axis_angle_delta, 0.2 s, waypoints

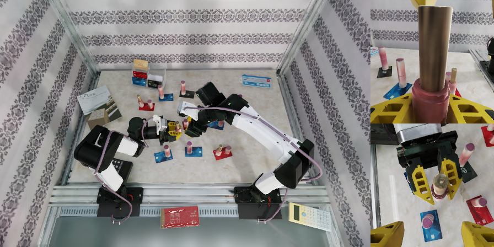R 225 -2 240, 10 61 -78, 98 -19 -3, 51. L 245 38 163, 9 -100 0, -100 -9 2, 24. Camera -174 0 957, 50 1 -87, 0 -100 -2

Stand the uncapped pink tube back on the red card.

right position: 0.5 0.4 0.4; rotation: 0.26 -0.69 -0.68 3.7; gripper: 4.9
left position: 0.0 0.0 -0.1; rotation: 0.33 0.90 0.29 0.3; gripper: 0.0
